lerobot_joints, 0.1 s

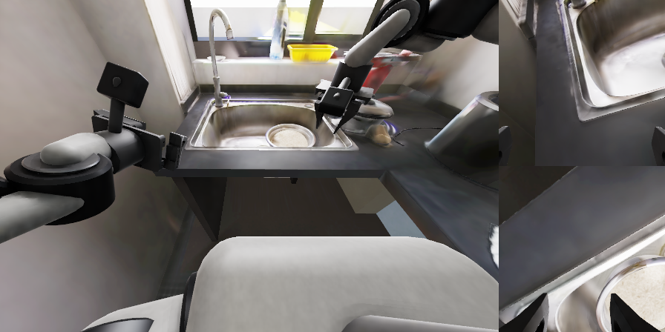R joints -74 74 -43 -130 10 -8 -99, 388 -139 95, 0 0 -100, 58 82 0, 39. L joints -151 121 -127 -142 76 39 11, 325 249 114, 93 -6 -36, -17 -95 -28, 89. Torso joints 320. Base. Camera 65 61 282, 70 0 -72, 0 -100 0
{"right_j1.pos": -74.2, "right_j2.pos": 73.7, "right_j3.pos": -43.2, "right_j4.pos": -129.8, "right_j5.pos": 9.6, "right_j6.pos": -7.7, "right_j7.pos": -98.7, "right_grip.pos": 44, "left_j1.pos": -151.1, "left_j2.pos": 120.9, "left_j3.pos": -126.6, "left_j4.pos": -142.3, "left_j5.pos": 75.8, "left_j6.pos": 38.6, "left_j7.pos": 10.7, "left_grip.pos": 99, "t1.pos": 320.0, "forward.pos": 0.0, "left.pos": 0.0, "turn_left.pos": 0.0}

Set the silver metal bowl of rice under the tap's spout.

{"right_j1.pos": -74.2, "right_j2.pos": 73.7, "right_j3.pos": -43.2, "right_j4.pos": -129.9, "right_j5.pos": 9.6, "right_j6.pos": -7.7, "right_j7.pos": -98.7, "right_grip.pos": 44, "left_j1.pos": -151.1, "left_j2.pos": 120.9, "left_j3.pos": -126.6, "left_j4.pos": -142.3, "left_j5.pos": 75.8, "left_j6.pos": 38.6, "left_j7.pos": 10.7, "left_grip.pos": 99, "t1.pos": 320.0, "forward.pos": 9.8, "left.pos": -0.6, "turn_left.pos": -0.1}
